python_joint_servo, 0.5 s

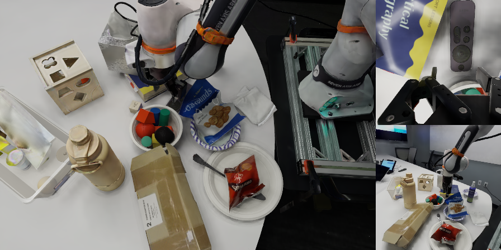R joints 10 16 -3 -140 4 158 -57, 482 51 75, 0 0 -100, -86 50 0, 66. Camera 384 514 776, 3 -46 -89, -100 -7 1
arm.servo_j([0.169, 0.283, -0.054, -2.451, 0.063, 2.752, -0.996])
arm.gripper.move(0.066)

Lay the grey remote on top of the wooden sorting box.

arm.servo_j([0.156, 0.405, -0.037, -2.427, 0.078, 2.847, -1.007])
